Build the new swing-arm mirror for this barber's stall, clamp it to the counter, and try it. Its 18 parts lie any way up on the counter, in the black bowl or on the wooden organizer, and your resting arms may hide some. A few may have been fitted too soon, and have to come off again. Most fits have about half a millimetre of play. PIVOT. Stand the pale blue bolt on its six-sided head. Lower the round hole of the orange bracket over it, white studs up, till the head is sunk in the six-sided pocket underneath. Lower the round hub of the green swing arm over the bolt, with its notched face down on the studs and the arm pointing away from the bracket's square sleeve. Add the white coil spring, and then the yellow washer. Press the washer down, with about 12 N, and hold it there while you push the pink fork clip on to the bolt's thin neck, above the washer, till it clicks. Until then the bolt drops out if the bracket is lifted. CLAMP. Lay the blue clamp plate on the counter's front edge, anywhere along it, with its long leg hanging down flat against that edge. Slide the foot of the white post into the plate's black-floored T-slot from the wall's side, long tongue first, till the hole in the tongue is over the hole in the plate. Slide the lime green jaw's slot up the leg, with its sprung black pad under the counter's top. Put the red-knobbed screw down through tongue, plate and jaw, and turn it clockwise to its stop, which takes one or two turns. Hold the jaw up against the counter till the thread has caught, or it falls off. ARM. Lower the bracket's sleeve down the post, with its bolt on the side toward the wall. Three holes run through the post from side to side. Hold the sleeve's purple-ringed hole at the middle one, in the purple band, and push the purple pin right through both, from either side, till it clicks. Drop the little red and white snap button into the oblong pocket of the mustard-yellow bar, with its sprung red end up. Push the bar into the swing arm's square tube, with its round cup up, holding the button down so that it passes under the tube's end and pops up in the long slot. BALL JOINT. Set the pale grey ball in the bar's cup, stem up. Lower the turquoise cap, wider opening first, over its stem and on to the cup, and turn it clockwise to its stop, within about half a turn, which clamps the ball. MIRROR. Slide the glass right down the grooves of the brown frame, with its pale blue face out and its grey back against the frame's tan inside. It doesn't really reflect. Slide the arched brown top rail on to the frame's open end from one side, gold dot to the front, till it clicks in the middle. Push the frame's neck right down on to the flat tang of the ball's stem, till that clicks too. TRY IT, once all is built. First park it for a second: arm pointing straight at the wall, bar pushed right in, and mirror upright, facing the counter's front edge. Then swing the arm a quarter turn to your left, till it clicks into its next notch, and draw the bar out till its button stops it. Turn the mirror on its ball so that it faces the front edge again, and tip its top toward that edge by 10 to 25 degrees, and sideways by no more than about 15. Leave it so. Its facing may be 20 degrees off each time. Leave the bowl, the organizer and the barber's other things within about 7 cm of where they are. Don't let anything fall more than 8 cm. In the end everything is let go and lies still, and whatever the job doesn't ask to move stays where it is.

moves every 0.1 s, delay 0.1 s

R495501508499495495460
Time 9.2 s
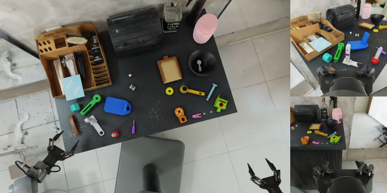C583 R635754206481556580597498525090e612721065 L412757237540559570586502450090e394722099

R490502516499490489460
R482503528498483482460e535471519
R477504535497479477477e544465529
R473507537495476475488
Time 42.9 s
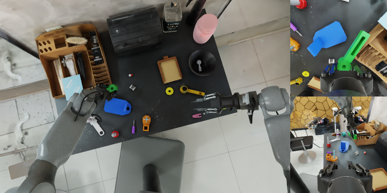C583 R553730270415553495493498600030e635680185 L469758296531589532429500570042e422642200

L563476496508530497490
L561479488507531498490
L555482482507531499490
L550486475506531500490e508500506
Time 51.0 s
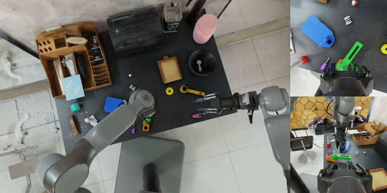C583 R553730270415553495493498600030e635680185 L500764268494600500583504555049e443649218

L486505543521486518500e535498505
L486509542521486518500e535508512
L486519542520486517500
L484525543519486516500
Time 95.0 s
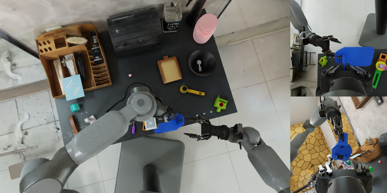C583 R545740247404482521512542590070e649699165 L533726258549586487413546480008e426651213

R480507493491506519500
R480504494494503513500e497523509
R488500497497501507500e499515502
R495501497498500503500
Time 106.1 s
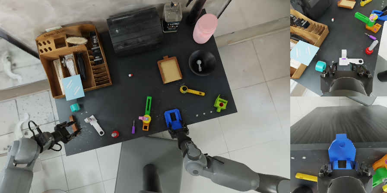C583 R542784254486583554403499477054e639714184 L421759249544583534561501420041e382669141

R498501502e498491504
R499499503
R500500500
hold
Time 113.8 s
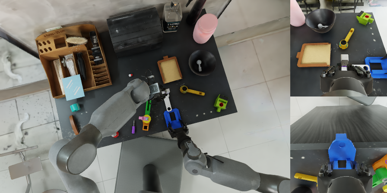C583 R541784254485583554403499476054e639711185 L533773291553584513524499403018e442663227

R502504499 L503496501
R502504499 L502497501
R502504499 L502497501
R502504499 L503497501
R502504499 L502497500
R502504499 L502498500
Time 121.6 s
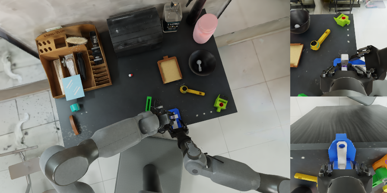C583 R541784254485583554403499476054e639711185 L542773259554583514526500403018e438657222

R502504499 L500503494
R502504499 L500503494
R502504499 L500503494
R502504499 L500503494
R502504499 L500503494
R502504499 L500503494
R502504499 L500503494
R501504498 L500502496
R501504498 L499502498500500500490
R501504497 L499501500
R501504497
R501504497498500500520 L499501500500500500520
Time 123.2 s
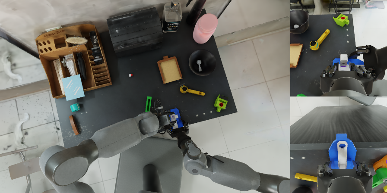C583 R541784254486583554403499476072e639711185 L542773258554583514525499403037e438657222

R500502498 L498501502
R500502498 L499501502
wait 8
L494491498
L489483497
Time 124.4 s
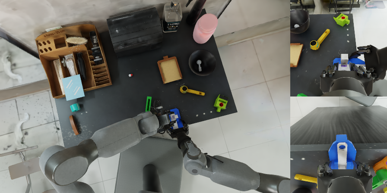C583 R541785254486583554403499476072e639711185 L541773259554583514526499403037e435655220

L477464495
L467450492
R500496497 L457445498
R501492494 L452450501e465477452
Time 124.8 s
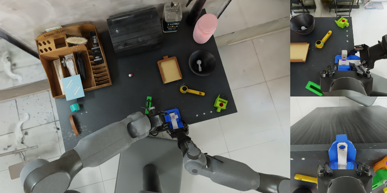C583 R541785253486583553403499476072e640711184 L528755257554583513525499403037e424649208

R499481488500498501500 L448454505e469481452
R498471485501496502500e509481487 L446454508
R476467483505485505469e510483485 L445456512
R456467481508475507469 L445455513e481491460
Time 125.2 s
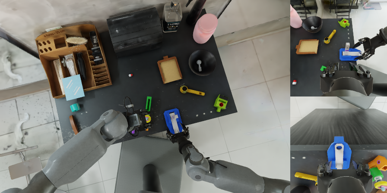C583 R536776247477582553406496465064e641708182 L506738259554583513524499403037e411644191

R447475481508472507478 L446456514e489489462
R443479485508471508494 L445458515
R439486487507470508500 L460469512
R438490489507470508500e488494520 L475480509
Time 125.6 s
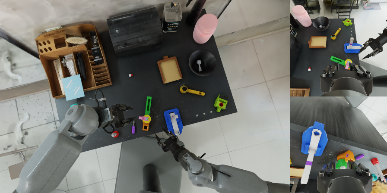C583 R512767239447572545431493428042e641706182 L486723263554583514525499403037e406641179

R434493490507469508500e480490531 L490491503e509489492
R435496491507470507500 L497496502e514486494
R434500494506472507500
R433505495505474506500
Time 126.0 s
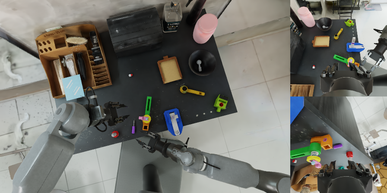C583 R485764235423560523468496405042e633706193 L483721264554583514526500403037e408639176

R451509498503484503500e463498537
R469509500502493501500e474497524 Le509492497
R486505499501497500500 Le509492497
R495501500
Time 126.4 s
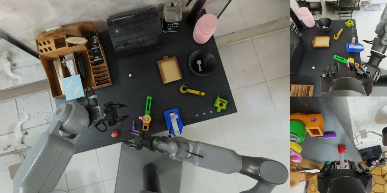C583 R471767234419557513483499401042e622706204 L484720264554583514525500403037e409638176

hold
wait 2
R493505502500499500500
R485510503500497501500
R473518502500497501500
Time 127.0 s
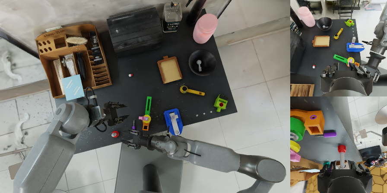C583 R468769235418556511485499401042e618708207 L484721264554583514526500403037e410637176

R465524503500497500500
R471519500
R482512500
R492504500
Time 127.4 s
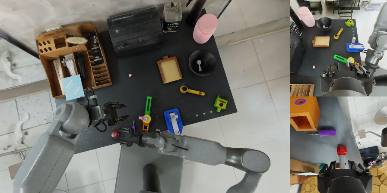C583 R458776236418556509488499401042e610711213 L484720264554583514526500403037e410637176

R497502500
R500500500500501500465
R500500501500501500465
R500500499500500500476
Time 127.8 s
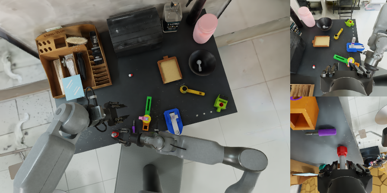C583 R458776236418556510487499401017e609712213 L484720264554583514526500403037e410637176

R500500500500500500491
R500500500500500500491
R500500500500500500491
hold
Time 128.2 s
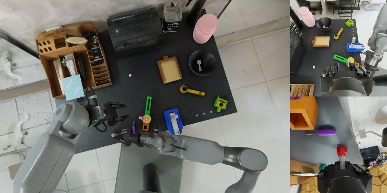C583 R458776236418556510487499401017e609711213 L484720264554583514526500403037e410637176

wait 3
R500490500
R500481500
R506463505495503506490
R513451511490506512490 Le507494498
R523458520485510516490 Le508493498
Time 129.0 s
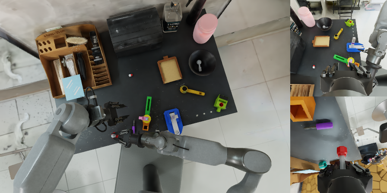C583 R460765236414551508485489402017e614712210 L484720264555583514525499403037e410637176

R528468522481512519490e535515472
R531480522479513520490
R532483524479513520490
R532485523479513519490
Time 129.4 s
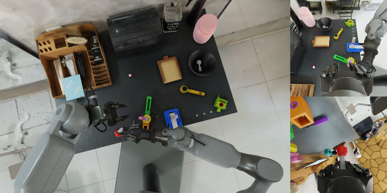C583 R470753243404527510478456413017e626718200 L484720264554583514526500403037e412636175

R532485523479513519490
R531486521480513520490
R531488521480512520490 Le506495498
R530489520479512519490 Le506495498
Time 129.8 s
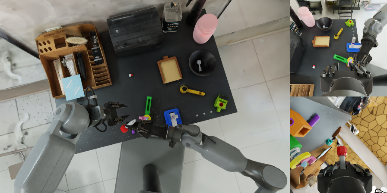C583 R481747251403504522482427434017e633726189 L484720264555583514526499403037e412635175

R530488521479512519490
R530488518479512520490
R530489517479512520490
R529490516480512520490 L500503497503499497513
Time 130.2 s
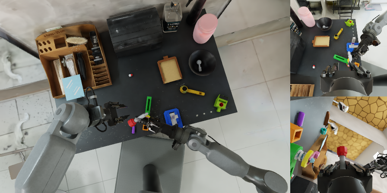C583 R493742260409487540497407463017e637732180 L484720264554583514526500403037e411636174

R528489517480512520490 L501507494506499493513
R522492512484509515490e504504489 L504515486511499486509
R516493508490506510490e503500493 L506521481515499481500
R508496503495503505490 L509526476516499479500
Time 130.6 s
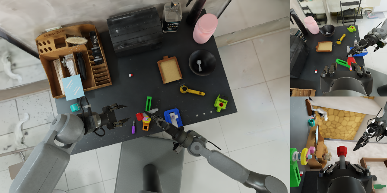C583 R502738265420479556515402484017e639735175 L484725262567568529529511405049e399645167

R502498501 L512527476515499479500
R500497500 L514521483510500485500e467549487
R500497501 L513516491505500492500e482532499
R500497500 L508505499503499496500
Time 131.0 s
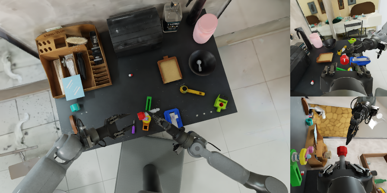C583 R503739265421479557516402486017e639735174 L489733256579547539533521408049e384663159

R501498501 L503502498
hold
hold
hold
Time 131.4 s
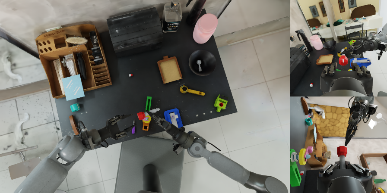C583 R503738265421478557516402485017e640735174 L490734256580546539534520408049e383665159

R500500500498499499490 L500500500507501503500
R500500500495499498490 L500501499514502505500
R501499500491499496490 L502502496522503509500
R500499499488498495490 L502503495528503511500
R500497499489498495490 L504503493530504512500
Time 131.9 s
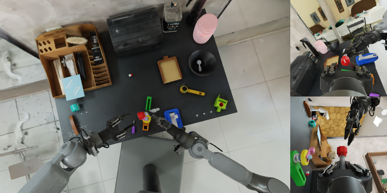C583 R503740266419490558511401499017e641732174 L489734257576541551526553419049e383664156

R500497499489499495490 L504506492529504512500
R500498498488499495490 L504505493529504512500
R500496498488498495490 L503506494529504511500
R500497499488498495490 L503507495529503511500
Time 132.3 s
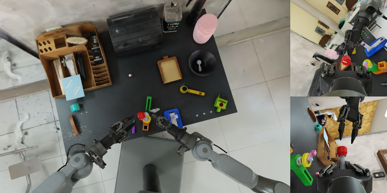C583 R503741265418507557504402518017e643727173 L490734255573527563510587452049e383665156

R500496499488498495490 L502509495529503511500
R500497499488498495490 L502508496529504511500
R500496500489499495490 L500509498529503512500
R500497500489499495490 L498508501528502511500
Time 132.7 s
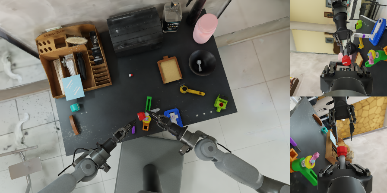C583 R503741265418523552496407536017e643722175 L491735254573509568491600496049e380673162

R499497499489498496490 L498508501526502510500
R499496500492498497490 L497507502519501508500
R499496501495499497490 L497506503513501506500
R499498500 L498502502507501503500
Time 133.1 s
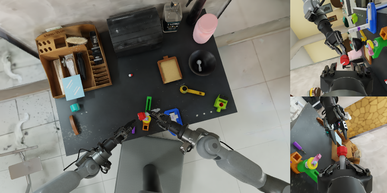C583 R503741265419534547491412547017e642719178 L491737254575497566480594526049e377683166

R499498500 L498502502
hold
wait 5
L505501505
L511501509
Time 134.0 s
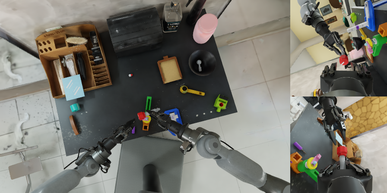C583 R503740265419534547490413548017e642718179 L492738255575497566479594528049e376689166

L517499515501500499500
L520498518
L514497515
L508496510
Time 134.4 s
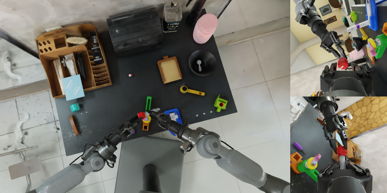C583 R503740265419534547490413548017e642718179 L499738261575496566480594528049e374706165

L504497505
L501498502
L500499500500500500471
L500499500500500500471
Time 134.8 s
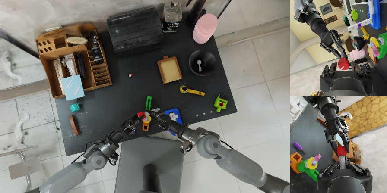C583 R503740265419534547490413548017e642718179 L499737262574496567480594528042e375712165

L500499500500500500479
L500499500500500500486
L500500500500500500486
L500500500500500500486
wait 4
R500500500500500500514
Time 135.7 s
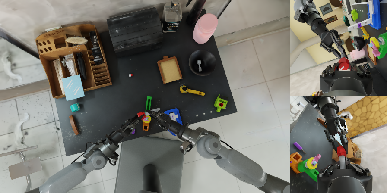C583 R503740265419534547490413548017e642718179 L499737262574496567480594528035e375712165

R500500500500500500514
R500500500500500500511
hold
hold
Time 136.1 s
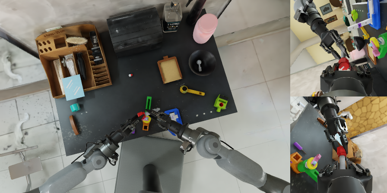C583 R503740265419534547490413548030e642718178 L499737262574496567480594528035e375712165

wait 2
R504498497
R508497495
R520492489
R529488485
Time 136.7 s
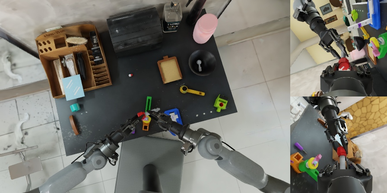C583 R505739262418534546490413548030e644717175 L499737262574496567480594528035e375712165

R529488488
R524491491
R513495495
R506498499
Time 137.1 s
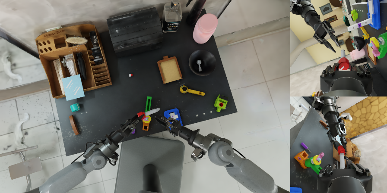C583 R514735258419534547490413548030e648715166 L499737262574496567480594528035e375711165

hold
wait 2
R509502497 L492500501500500501490
R518504494501501500500 L484500501500500503490
R541514493503506499500 L481504499498502511490
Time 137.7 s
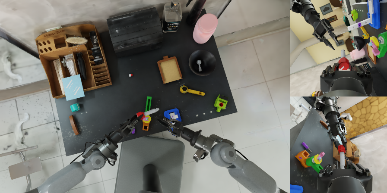C583 R517735257418534547490412547030e650713158 L496737262575497567479594528035e375701165

R558522491505508498500 L482507496496503518490
R569531491504510497500 L496505491495504525490
R572532492504511497500 L509506486494505528490
R571534493504511497500 L522503482495507528490
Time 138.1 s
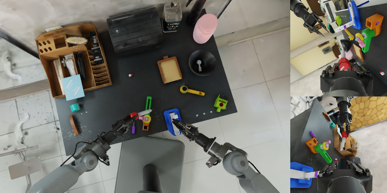C583 R540743253425531558493408539030e653709137 L493741260573528562450584522035e381673168

R571535494505512496500 L527504483495507528490e524457516
R571536495505512496500 L533506481495507528490e533453531
R570536494504511497500 L536508480494507529490
R570537497504511497500 L541509479494507529490
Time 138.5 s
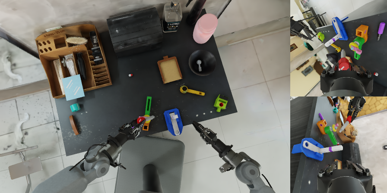C583 R566754251435527571494405530030e652702120 L503745254558562553421558519035e397653176

R569538498505512497500 L545509481495508529490
R567539499505512497500 L549511483495507528490
R566541500505512496500 L552512484495507528490e600468540
R561542509506512496500 L554513485495506524490e591487538
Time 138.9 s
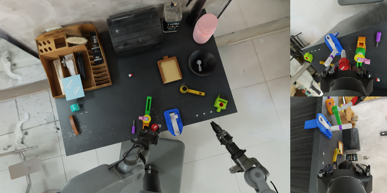C583 R593767252449521583494402521030e651700116 L519752245529586543405521522035e431634192

R554544515506511497500 L555513487496505519490
R525533517503506498500 L551514490497504513490
R501521517 L548513493498503509490e552521534
R492507511 L535511496499501505490e528527536
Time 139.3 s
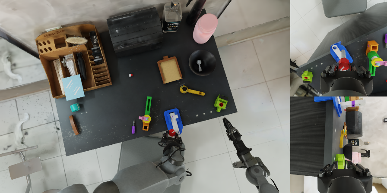C583 R606779258458518589493402517030e652703122 L538758241510592538404499527035e460633203

R497502505 L528509495499500501490
L513504498
L505501500e500507508
Le496506507
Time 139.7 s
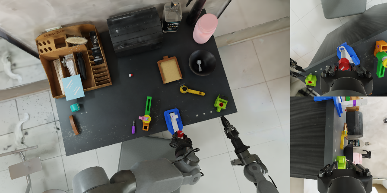C583 R605779259458518589493402517030e653704125 L545760239509592537404498527035e467638210

hold
L502499501
hold
hold
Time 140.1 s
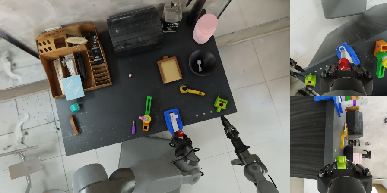C583 R605779260458518589493402517030e653704125 L545760239509592537404499527035e467639211

hold
hold
R499502506500502500500
R498503512500503500500
R492503515
